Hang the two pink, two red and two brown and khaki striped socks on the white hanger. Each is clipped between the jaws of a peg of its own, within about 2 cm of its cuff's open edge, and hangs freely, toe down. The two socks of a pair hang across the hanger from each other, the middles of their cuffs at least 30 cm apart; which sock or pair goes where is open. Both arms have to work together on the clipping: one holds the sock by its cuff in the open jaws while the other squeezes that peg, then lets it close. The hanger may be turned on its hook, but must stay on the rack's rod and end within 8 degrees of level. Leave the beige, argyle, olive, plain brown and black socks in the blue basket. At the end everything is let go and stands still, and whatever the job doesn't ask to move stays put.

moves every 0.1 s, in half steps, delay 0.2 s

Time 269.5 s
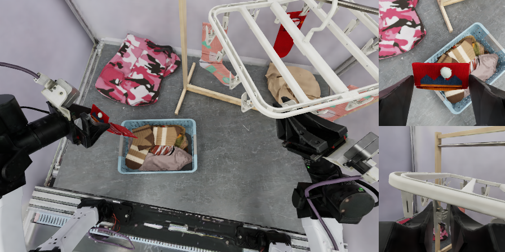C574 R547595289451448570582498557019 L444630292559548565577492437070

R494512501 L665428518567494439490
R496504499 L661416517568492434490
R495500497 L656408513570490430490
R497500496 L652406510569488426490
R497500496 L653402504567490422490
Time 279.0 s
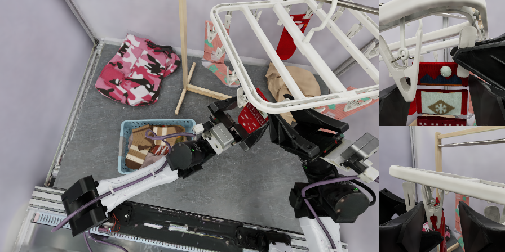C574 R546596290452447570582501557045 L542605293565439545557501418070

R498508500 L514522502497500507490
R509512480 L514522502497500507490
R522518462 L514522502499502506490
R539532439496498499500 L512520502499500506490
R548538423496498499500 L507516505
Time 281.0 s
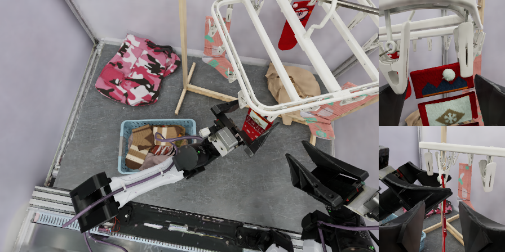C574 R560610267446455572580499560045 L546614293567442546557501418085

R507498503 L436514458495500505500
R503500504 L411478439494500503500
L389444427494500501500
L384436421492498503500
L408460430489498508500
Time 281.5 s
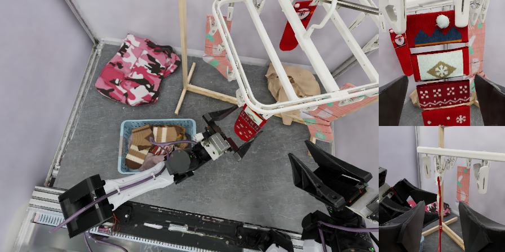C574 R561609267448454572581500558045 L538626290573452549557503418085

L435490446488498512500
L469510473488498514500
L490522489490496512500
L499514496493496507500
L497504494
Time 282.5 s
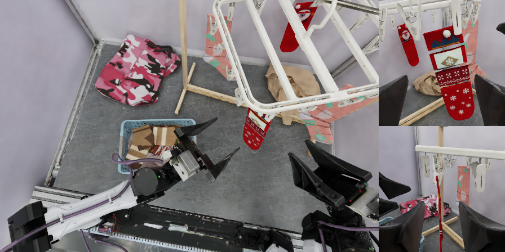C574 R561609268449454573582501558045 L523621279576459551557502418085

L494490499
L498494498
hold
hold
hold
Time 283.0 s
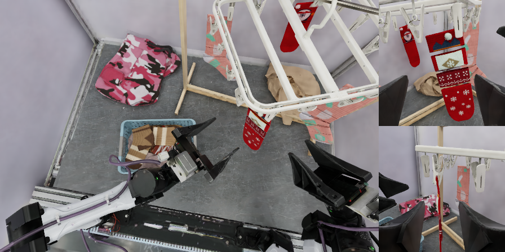C574 R561609268449454573582500558045 L522619279575459552558501418085

R513516478496524499500 L483496519500500500462
R524534458493546495500 L464492540498498502462
R532546444489560496500 L435488577498494502472
R543556451487566496500 L416482605496494503500
R550560494481550505500 L429482623497496505500
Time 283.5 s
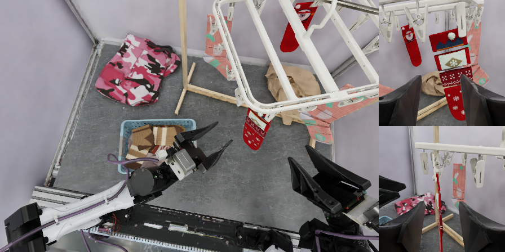C574 R560609262455454576587497550045 L520619282574459554559501419048

R555568528474532514500 L452488629495500507500
R546558535476518514500 L491486631495504507500
R530542525483510511500 L515484633495506507500
R521526517491508506500 L526494609495508507500
R516520514493506505500 L524498583495508505500
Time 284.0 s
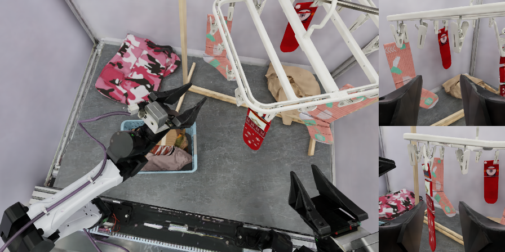C574 R564613256472457586595496529045 L505614308568460561567501426048

R512516512495504505500 L515498544496508503500
R507510507 L510492523498506500500
R503504504 L506492511
L502492512
R495496497 L502490512
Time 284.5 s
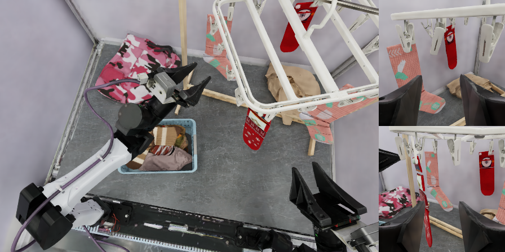C574 R567616259476460589597501526045 L509615320570464561566501425048

R495496497 L502488512
R495496497 L500492510
R495496497 L499500508
R497496496 L501506506
R497496496 L502504502
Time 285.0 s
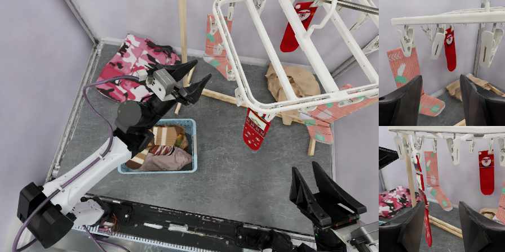C574 R567617259477460589597501526045 L509613321571463560565500424048

R498496498
R495496497
R497496496 L498496500
R498496498 L498496500
R498496498 L498496500
R496498499
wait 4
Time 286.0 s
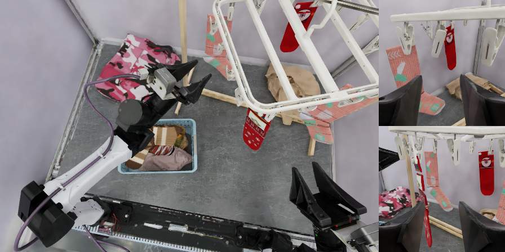C574 R567616259476460589597500526045 L509614321571464560565500424048

hold
L515490516502500500514
L531482531502500500514
L548480547500500500511
L555494552
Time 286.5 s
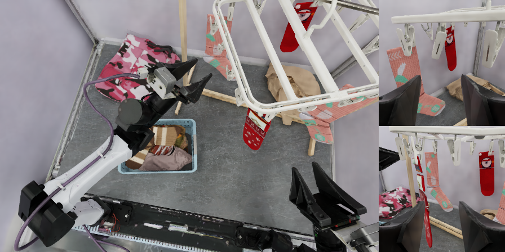C574 R566616259476460588597501526045 L510612322571463560565500424056

L559506551495500505500
L559510549493500505500
L558510545495500505500
L559512541495500505500
L547516525495500505460
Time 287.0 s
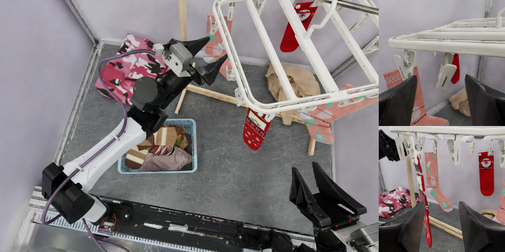C574 R566616259476460588597500526045 L518607333570460559565501424061

L532520509495500505460
L520522497495500505464
L512514496495498505491
L508512499496498503495
L508510499
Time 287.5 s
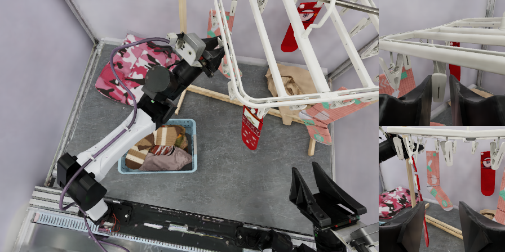C574 R566616259476460588597500526045 L524607337571462559564501423018

L509508494498512502500
L511506492498528502500
L511504482500542502500
L516504471500554500500
L513502453500558500500
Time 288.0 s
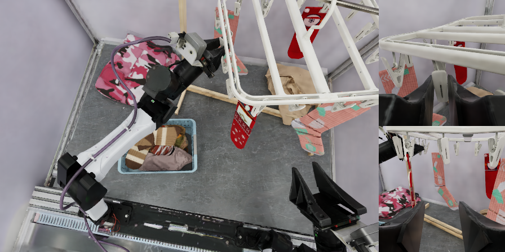C574 R566616259476460588597500526045 L525608337573463557561500421016

L514498439502560498500
L520492410505546493500
L526488386508532489500
L530490374510516484500
L538474358513508478500
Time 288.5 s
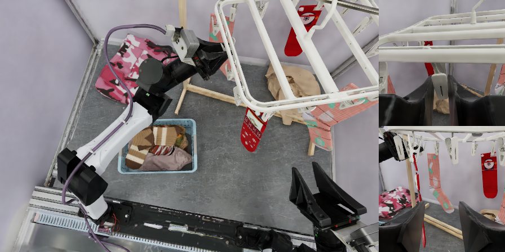C574 R566616259476460588597500526045 L527610331585463537539499408016

L543448361516498473500
L537436377520486471500
L538440399521480466500
L541452414519478465500
L552464431518478463500
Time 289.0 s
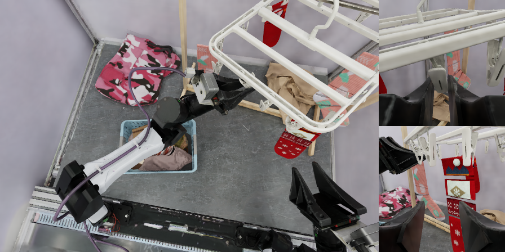C574 R566616259476460588597500526045 L540610306585455529531498405016

L562482447516478463500
L562498470514488463500
L548496482516498461500
L514482498513512468500
L490470502510522474500
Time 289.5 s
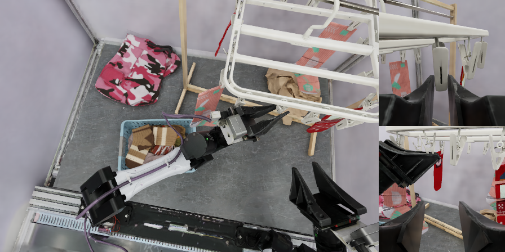C574 R566616259476460588597500526045 L556608290573438528535500406016

L478466500507520483500
L474466502506514487500
L480478501505508491512
L488490502501506496512
L490494504502504498509
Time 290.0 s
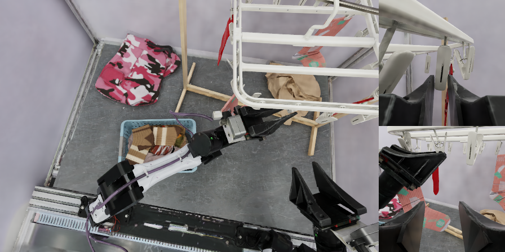C574 R566616259476460588597500526045 L558606290568429520528500404017

L491494506
L491496506
L494496503
L491524497
L489550492
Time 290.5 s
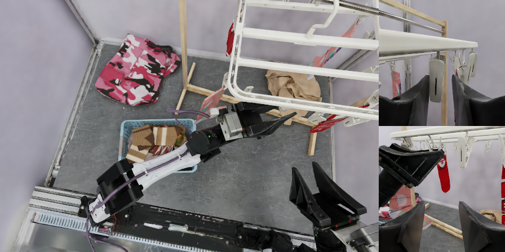C574 R566616259476460588597500526045 L556605291567428519527500404027

L475574482496496511500
L463588473491492522500
R485486523506500501512 L429572447485482545512
R469474546511500502512 L392526420485472555512
R455458572517500503509 L364504412482466562530
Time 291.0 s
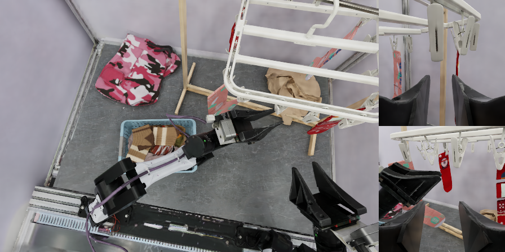C574 R566616259476460588597500526047 L554621289574436522527498404028

R464442589521512505500 L361510417480464564521
R485426581527522504500 L369576452468462576515
R496416563531526503500 L380648485456460592500
R510418527531524501500 L382696511441462601527
R518422501529518501500 L374712520431464602527
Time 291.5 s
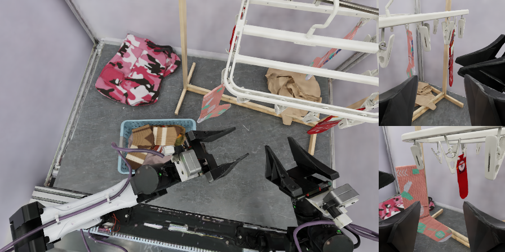C574 R553616274469459586594503535057 L527614272583460539541496409059

R518434485524512500500 L364714524424466597520
R511442482520506501500 L353708528418466594500
R507450483518504501500 L346688525417466588500
R506454485516502499500 L340666516418468582500
R504460487512502500500 L340658501417472578500
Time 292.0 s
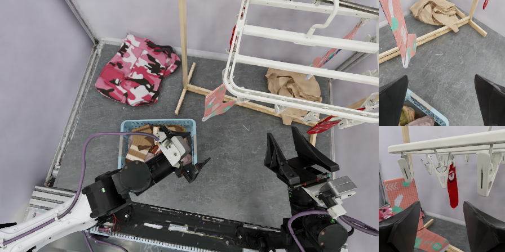C574 R555612278477454586596502527057 L505641277578522558561489422085

R503474491508500499500 L343658493415476576500
R499490496 L344660487413478575500
R500504502 L343652481412480573500
R498508502 L346636476416482570500
R499510504 L352622475420484568500
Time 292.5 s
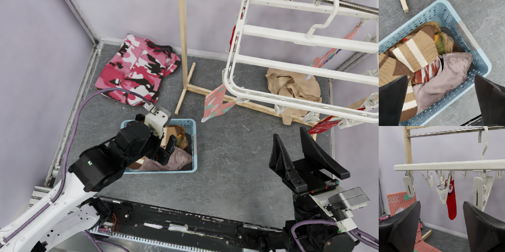C574 R555605276478446581596500526057 L476666285544575549583488445085

R499510504 L378594473434492555500
R499510504 L400570471446496545500
R499510504 L437534472466504528500
R499510504 L462510478481506517500
R499510504 L479500481490508512500
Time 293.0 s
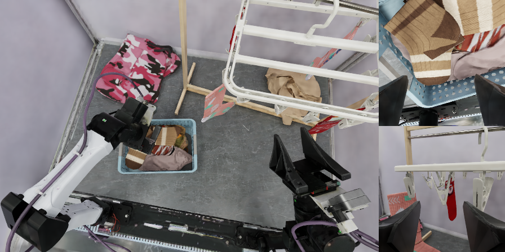C574 R555605275478446581596499526057 L454687285510598515593497462085

R501510504 L483500482493508509500
R501510504 L483502484493508509500
R501508504 L485502484493508509500
R499508504 L485502484493506509500
R498506502 L490502489495504507500
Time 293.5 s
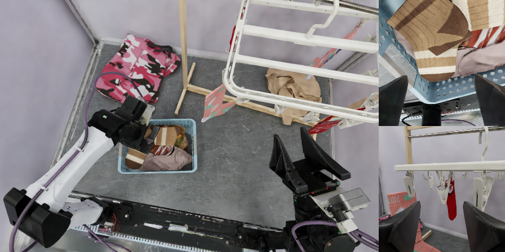C574 R555605275477447581596499526057 L452687284508599512592497461085

R500504502 L493502495
L496502499
hold
hold
hold
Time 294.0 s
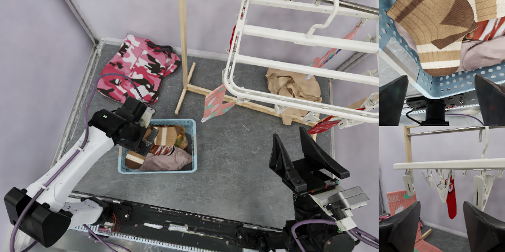C574 R555606276477447582596499526057 L450687282504600509591500459085

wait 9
L504518501501496504500
L508536501501494508500
L508548501502492510500
L510558496502492512500
L501556496502494510500
L494554499501494506500
L490550500
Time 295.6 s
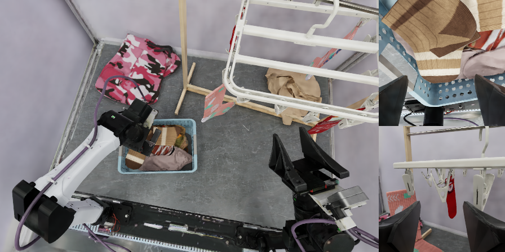C574 R555606276477448582596499526057 L451693283500600509592504461085

L488548500
L492538499
L492526499
L492516501
L491512497
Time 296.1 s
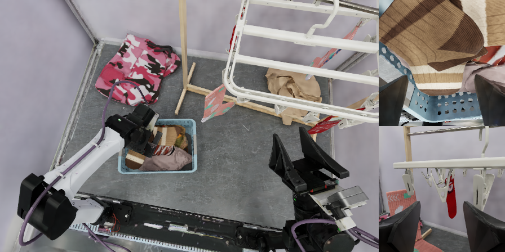C574 R555606276477448582596499526057 L451700283499600509592505461085

L489512494
L489512494
L491510493
L493506497
hold
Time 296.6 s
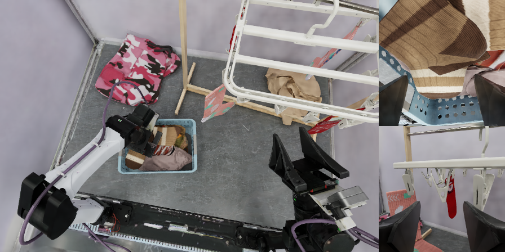C574 R555606276477448582596499526057 L451701283498600509592505462085

hold
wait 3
L500502498500500502500
L500506498
L500510498
L502512500
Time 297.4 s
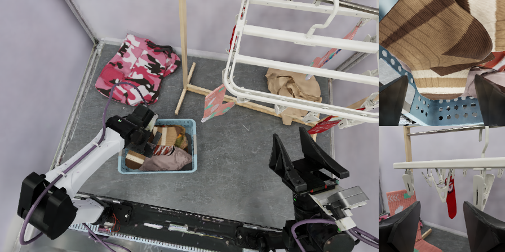C574 R555606276477448582596499526057 L450702283497600509592506462085

L504508501
L504506501
L504502501502500502475
L504502499502500502475
L504502499500500502481
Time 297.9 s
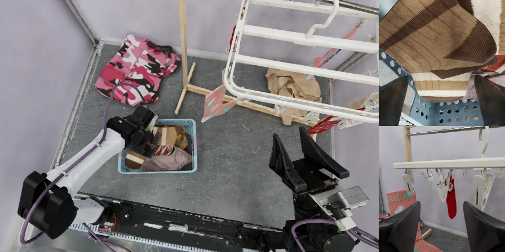C574 R555606276477447582596499526057 L449703283497599510592506463082

L502502500500500500488
L502502500500500500488
L502500500500500500488
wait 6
L502470500
L502440500
L501398504509500494490
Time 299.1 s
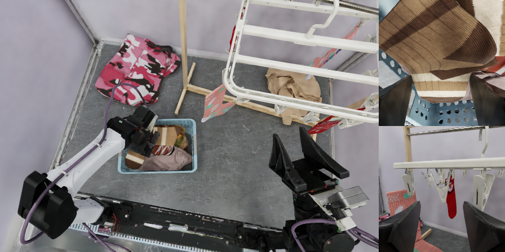C574 R555606276477447582596499526057 L449703283496599510593507463073

L501364508521500491490
L497334509534498482490
L493314505541498479490
L488308502543498477490
L486312500543496477490
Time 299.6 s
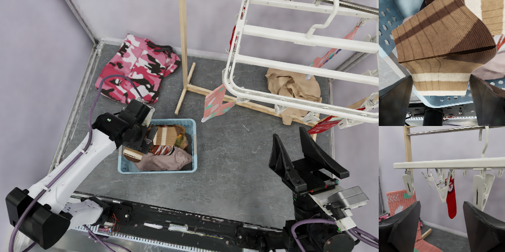C574 R555606276477447582596499526057 L451686286501598520593506465073

L481320507543496477490
L476324512543498477490
L452370552534504482490
L431414588526514486490
L417466617517524491490
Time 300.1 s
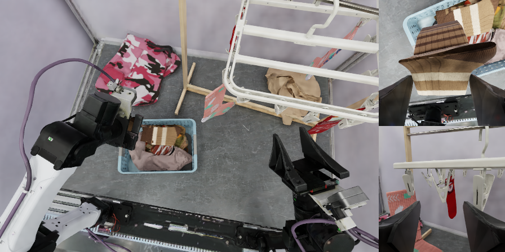C574 R555606276477447582596499526057 L449652289515587547595501468073

L426496633511536494490
L440502645513546492490
L445494651519550491490
L454510631523548490490
L461534608523542492490
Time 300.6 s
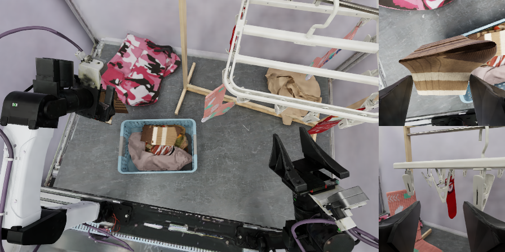C574 R555606276477447582596499526057 L431651311518586548594499466073

L484522563519534493490
L500502538519526493490
L510484523517520493490
L510478515515516494490
L508478511513512494490
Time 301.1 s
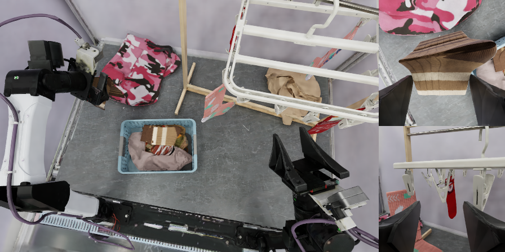C574 R555606276477447582596499526057 L423659326526584547588499453073

L508480509511510494490
L505480507511508494490
L503484506508504497490
L500486502506502497490
L502488498
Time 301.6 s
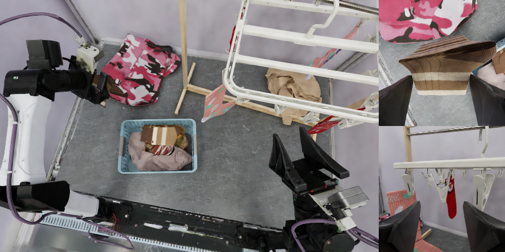C574 R555606276477447582596499526057 L424658327531582549585499448073

L500490498
L500490498
L498490498
L498492498
L498496498
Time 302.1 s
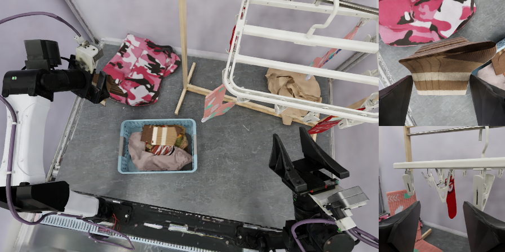C574 R555606276477447582596499526057 L424657328532580550585499447073

hold
hold
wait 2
L498530498
L495560497498500502490
L495598493
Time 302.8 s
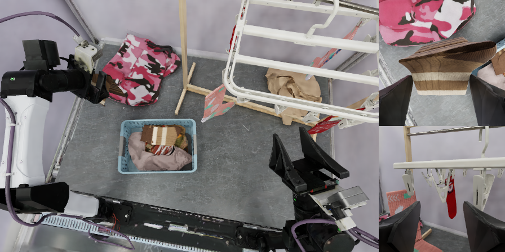C574 R555606276477447582596499526057 L424656327532580551585499447073

L493618495497500505490
L490624502499500504490
L487620506501500506490
L469600483505500505490
L453584457507502507490
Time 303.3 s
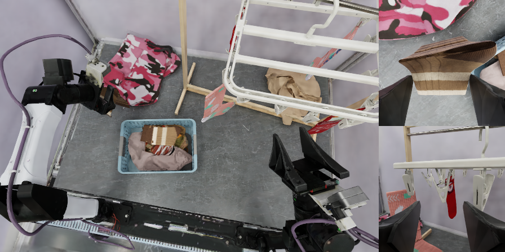C574 R555606276477447582596499526057 L424675323532583546585496448073

L438560429509502507490
L434540417511504504490
L439538411507506503490
L442546404499508504490
L447562399489510506490
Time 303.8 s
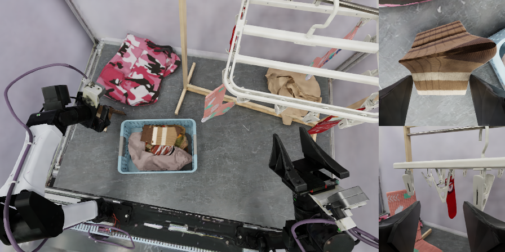C574 R555606276477447582596499526057 L413689311528583548587499451073

L451572394481512507490
L452580388475512508490
L455582382471512509490
L454582376469512509490
L453582374469512511490
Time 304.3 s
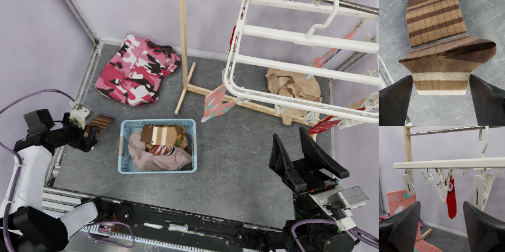C574 R555606276477447582596499526057 L399697294523586545587502452073

L460572387469510511490
L469570396469510509490
L487548429477512506490
L500534451480510501490
L510526464484508499514
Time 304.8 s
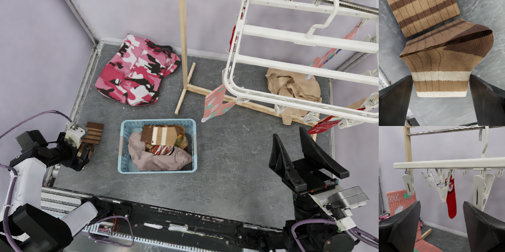C574 R555606276477447582596499526057 L389708277517592536587504451073

L515524469483506497514
L515524469485504494512
L515524469485504494500
L516522471485504494500
L513518480489502496500
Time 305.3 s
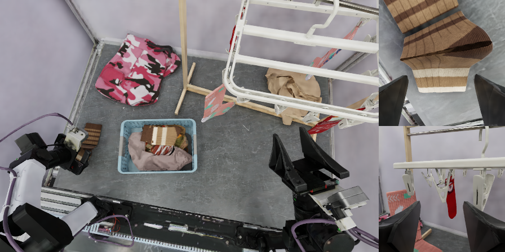C574 R555606276477447582596499526057 L388709275515593534585505448085

L508510487491500495500
L505480491
L501452496
L498426502
L490404514507498503500
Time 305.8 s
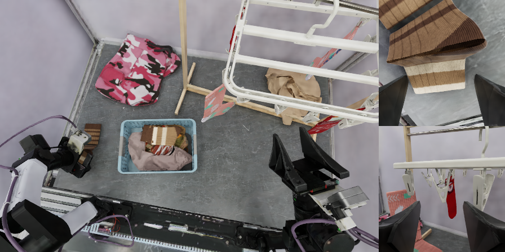C574 R555606276477447582596499526057 L390711271519594527585499447085

L494416550513478504500
L501438579514460500500
L507466618518436497500
L508480651522420497500
L500488674528408498500
